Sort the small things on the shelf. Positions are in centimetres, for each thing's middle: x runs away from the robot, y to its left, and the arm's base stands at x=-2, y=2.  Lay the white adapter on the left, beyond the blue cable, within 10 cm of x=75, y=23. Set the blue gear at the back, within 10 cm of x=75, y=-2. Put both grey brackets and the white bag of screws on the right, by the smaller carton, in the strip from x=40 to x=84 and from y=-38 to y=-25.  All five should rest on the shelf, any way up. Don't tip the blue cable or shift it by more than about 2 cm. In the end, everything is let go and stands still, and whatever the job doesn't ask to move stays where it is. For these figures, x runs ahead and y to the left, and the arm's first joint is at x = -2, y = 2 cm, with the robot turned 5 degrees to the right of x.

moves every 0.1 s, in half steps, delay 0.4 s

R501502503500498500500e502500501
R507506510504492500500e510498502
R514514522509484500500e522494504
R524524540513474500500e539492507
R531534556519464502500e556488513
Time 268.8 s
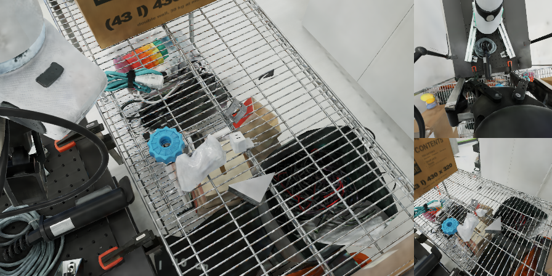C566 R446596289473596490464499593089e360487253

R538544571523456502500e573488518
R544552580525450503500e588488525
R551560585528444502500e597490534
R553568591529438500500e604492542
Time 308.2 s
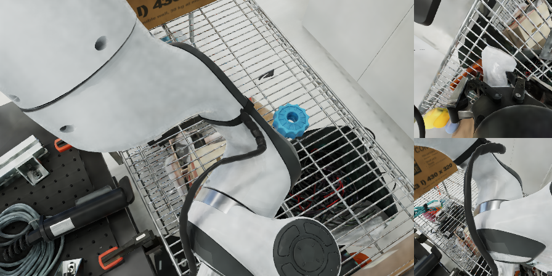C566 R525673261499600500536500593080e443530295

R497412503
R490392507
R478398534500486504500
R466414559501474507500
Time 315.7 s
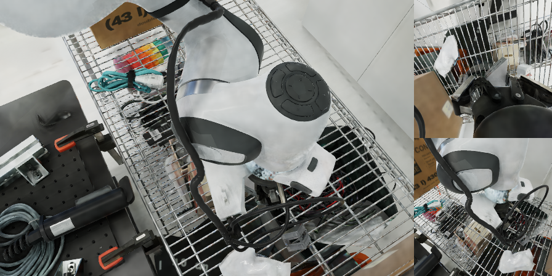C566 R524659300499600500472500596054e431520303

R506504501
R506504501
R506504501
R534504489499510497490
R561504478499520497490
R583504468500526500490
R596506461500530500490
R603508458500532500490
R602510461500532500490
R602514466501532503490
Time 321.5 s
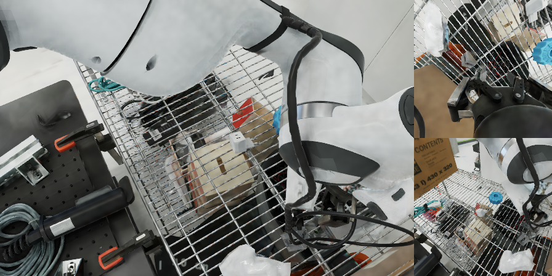C566 R555661298498600503512497599076e447544298

R420486549495476496500
R423486546494478495500
R423486548494476493500
R423486546494476493500
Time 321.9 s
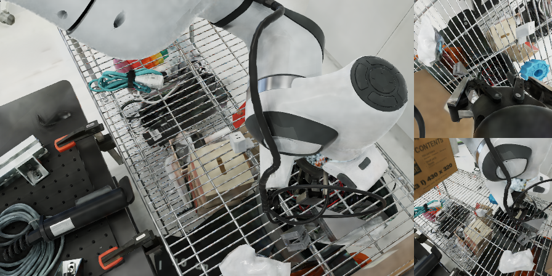C566 R544662308498600502500498600076e441537305

R427486543496478494500
R446484526496484494500
R457482517496486494500
R464484510496488494500
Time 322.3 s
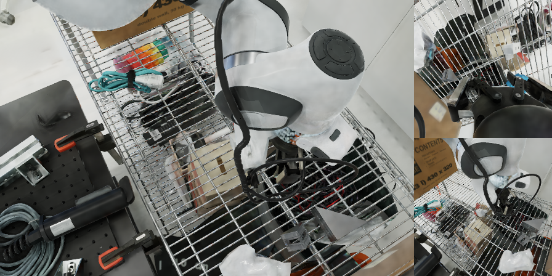C566 R534662317497600502489498599076e435532309

R467484509496488494500
R472486509496490494500
R475486506495490491500
R480486504495492491500
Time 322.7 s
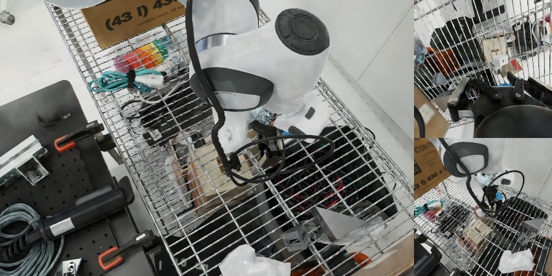C566 R526663325497600502480498598076e431529311

R482486501495492491500
R484486501496494494500
R485486500496494494500
R487486499496494494500
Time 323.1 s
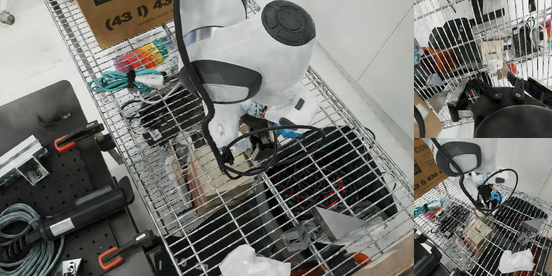C566 R522662328497600502476497597076e429527312

R492486494496496494500
R495486491495496491500
R499486488495498491500
R500486487495498491500
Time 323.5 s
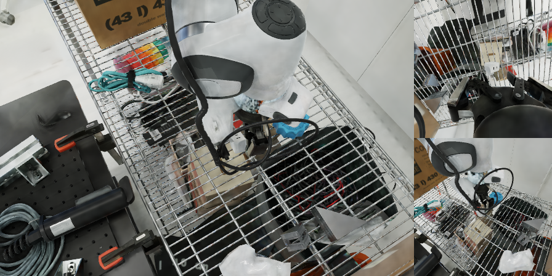C566 R519663330497600502473497596076e427526313

R500486487496498494500
R500486487496498494500
R498486490496500494500
R498490495
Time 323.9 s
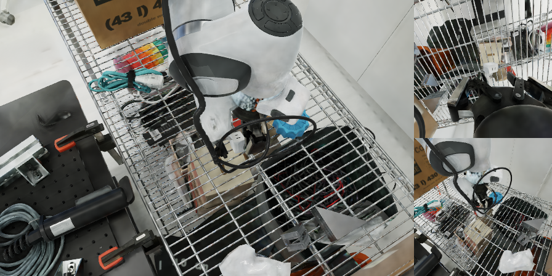C566 R519663331497600502472497596076e427526313

R496494498
hold
hold
R505502498
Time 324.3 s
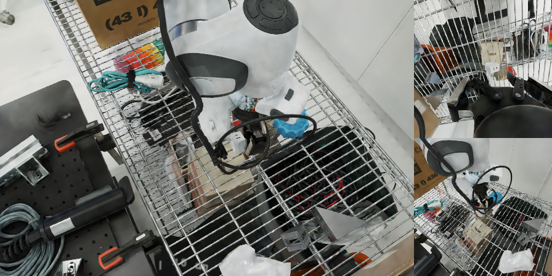C566 R519661330499600500471499596076e426524313

R505502498
R505502498
R505502498
R505502498
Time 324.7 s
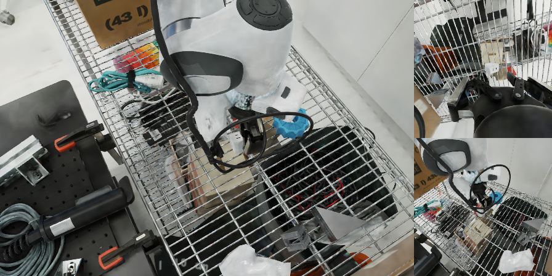C566 R518660330500600500471500596076e425523312

R504502500
R504502500
R504502502
R504502502
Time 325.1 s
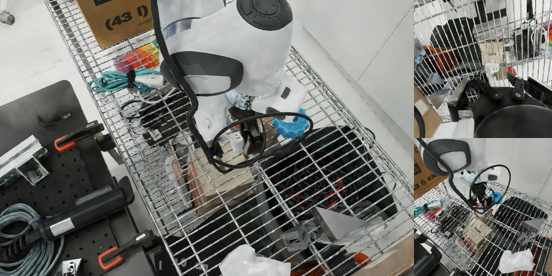C566 R518660329500600500472500596076e425523312

R505520503500502500500
R507536503500506500500
R508552506
R512562508
R512572512
R511578514
R511568514506502501500
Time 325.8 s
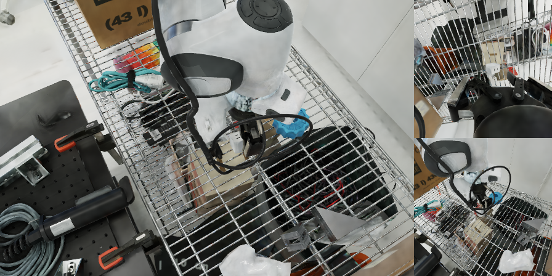C566 R518662329500600499473501596076e425524313

R512556512506502501500
R512538512509502500500
R511524514509502500500
R510514516509502500460
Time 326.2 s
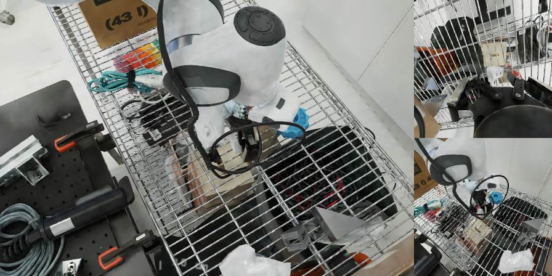C566 R518670328500600497473503596076e428530315

R508508515509500500460
R507506514509500500460
R505508513508500502460
R505508509506500501460
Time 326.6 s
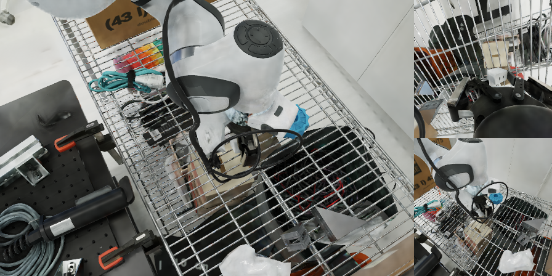C566 R518675328500600496474504596074e429533316

R504508506506500501460
R497478503504498500460
R489448499504498502460
R487420499
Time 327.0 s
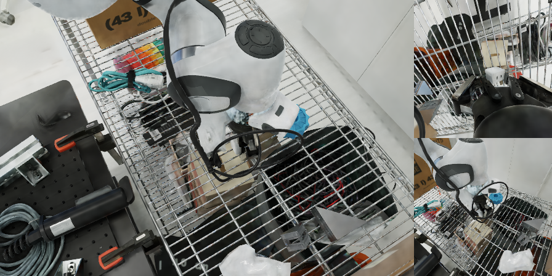C566 R519675329500600498475502597050e430534315

R484394497
R477410492
R467434489499498506490
R462464487497498507490
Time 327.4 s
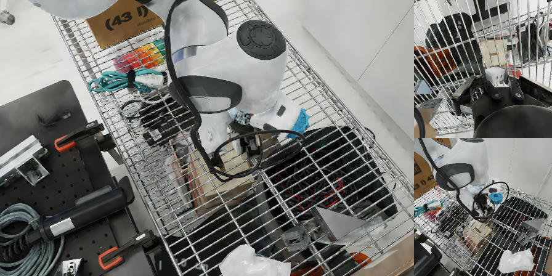C566 R520674330501600499475501597050e430533315

R464480483495498506490
R466488482495498506490
R470486484495498506490
R476484489496498505490
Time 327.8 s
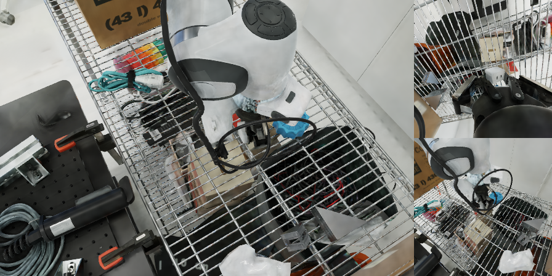C566 R522663331503600502475498597050e427527313

R483484494
R492488498
R496494498
hold
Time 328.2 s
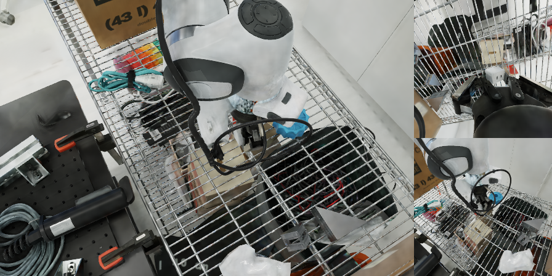C566 R519663330501600501474500597050e426525313

R504504500
R504504502
R505504503
R505504503
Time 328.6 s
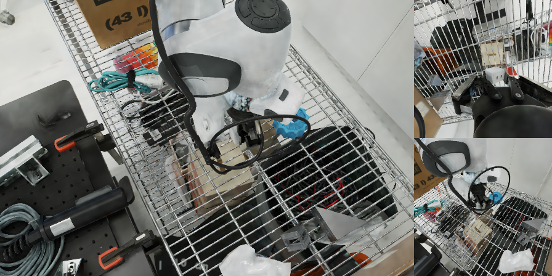C566 R517661329500600500473500596050e425523313

R505504503
R505504503
R505504503
R505504503
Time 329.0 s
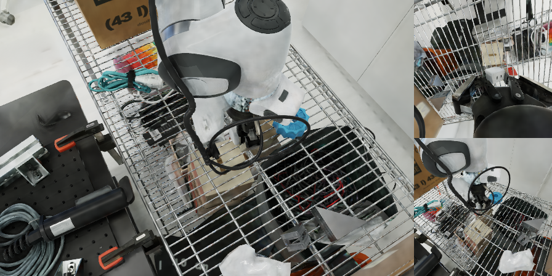C566 R517661329500600500474500597050e425523313

R503504532
R497504563
R495504586500496500490
R493506600
R494508603
R497510598500496500490
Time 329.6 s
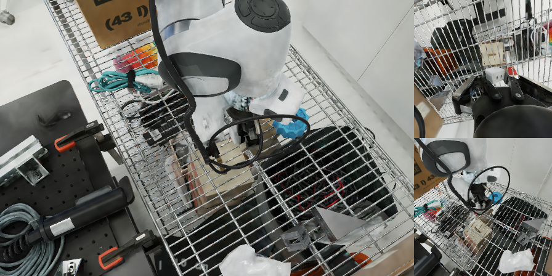C566 R517661330500600500474500597050e424523313

R499510597
R499510597
R500510595499496502490
R499510597
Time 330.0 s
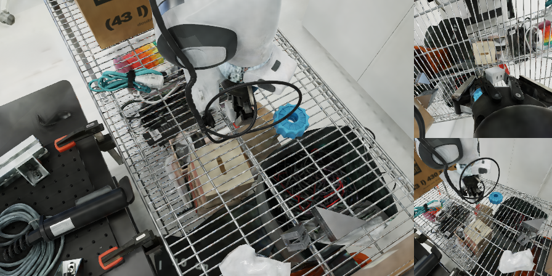C566 R515660344500600500473500596050e422525317

R498510598
R498510598500496500490
R497510600
R497512602498496499490
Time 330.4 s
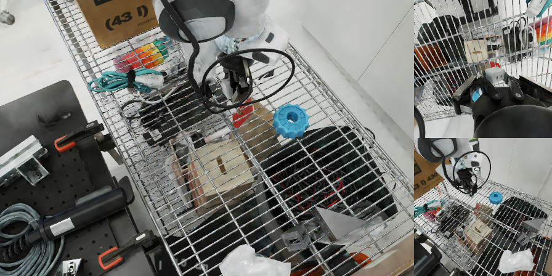C566 R514660358500600500471500596050e421529321

R497512600
R499520601499496502490
R499530601499496502490
R500536595
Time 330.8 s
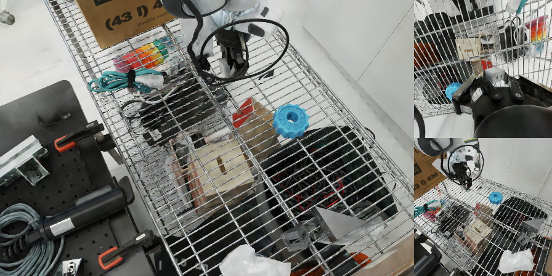C566 R512660372500600501470500595050e420534324

R504532568
R505544551500496500490
R507552536
R506554529
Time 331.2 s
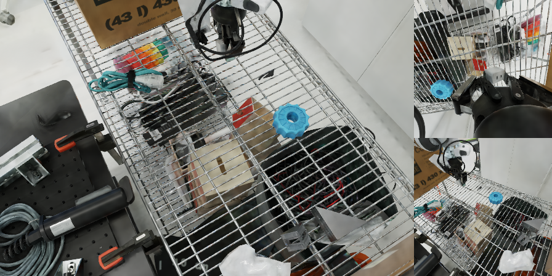C566 R510660386500600500468500595050e420541327

R504550524501496503490
R505544518
R505538513
R504532511
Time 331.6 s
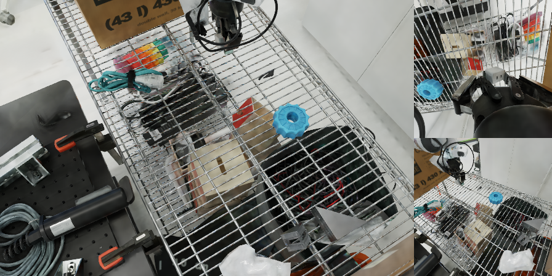C566 R510665394501600499467501594050e421549329

R503530508
R501528507
R499526506
R499524506
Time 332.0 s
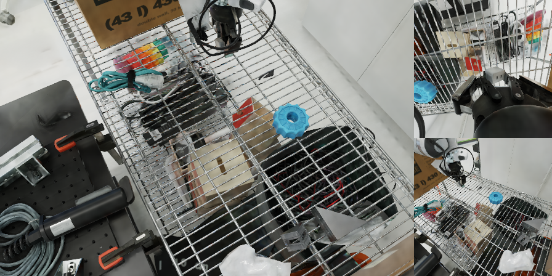C566 R510671395501600499466502594050e422555329

R498520508
R498516508
R499512506503500503522
R499510506503500503522
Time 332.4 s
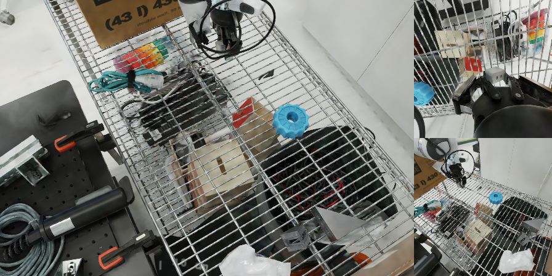C566 R511673395501600498466502594050e423558329

R499510506503500503522
R499510506503500503515
R498510504503500503507
R499508502
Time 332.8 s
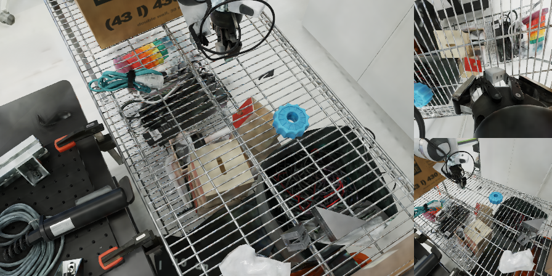C566 R511674395501600498466502594053e423559329

R499504502
hold
hold
R497472501
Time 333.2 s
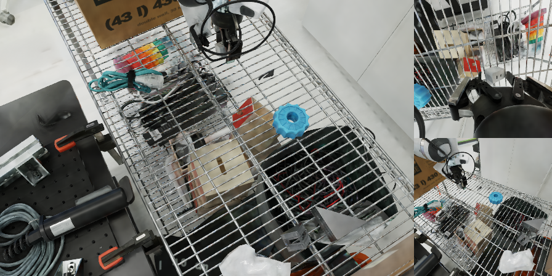C566 R511675396500600500466500594072e424560329

R498446499
R499422497
R496404494
R495396487497500501517
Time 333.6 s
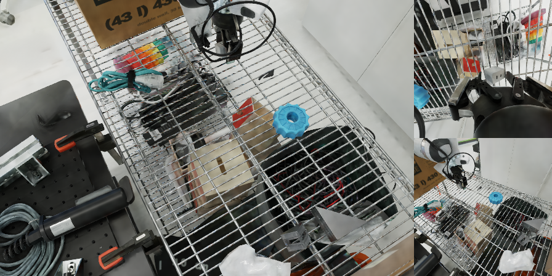C566 R511676396500600500466500594072e424560328

R489396482497500501517
R486426478496500500514
R482456476496500500505
R481480476
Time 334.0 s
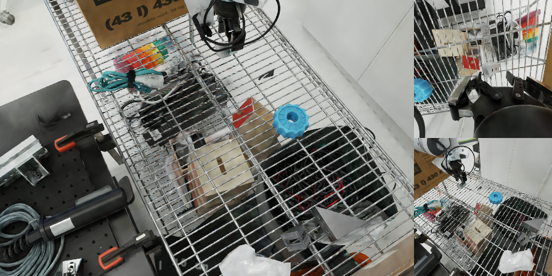C566 R512667399500600502466499594073e424557328

R481494474
R485496475
R488492479
R489492482
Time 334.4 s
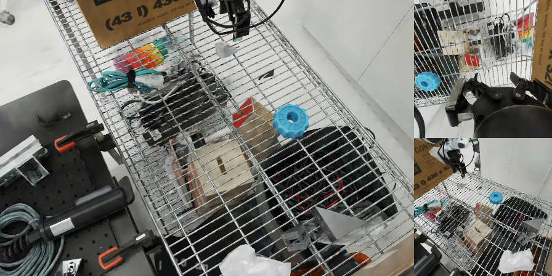C566 R513657399500600502466498594089e423550327

R490498480
R493510477
R499518479
R502518486
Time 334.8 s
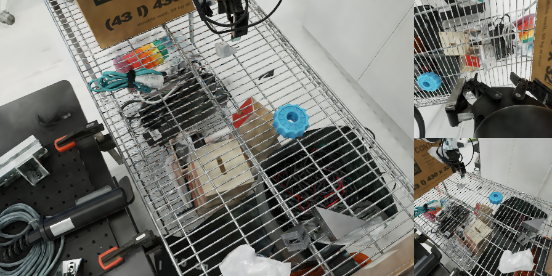C566 R512656399500600501466499594089e422549328

R504512495
R503506503
R503500508
R502500510
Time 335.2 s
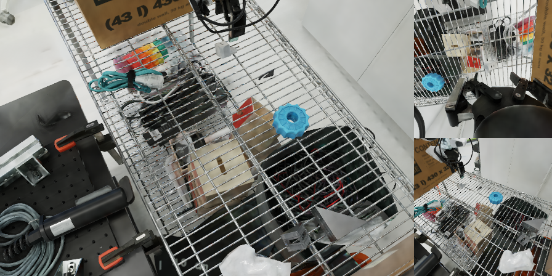C566 R510655396500600500466500594089e421546328

R501500507
R501500507
R502500505
R502500505
